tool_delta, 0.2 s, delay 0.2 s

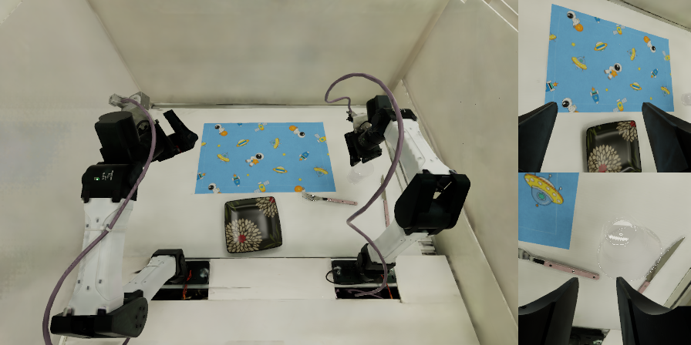R 353 708 463, -5 96 27, 96 -3 26, 40. L -216 518 404, 21 44 87, 89 -45 2, 95. Camera 853, 0 86 50, 100 0 0

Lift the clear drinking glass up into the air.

R496508511497496498499 L500500500
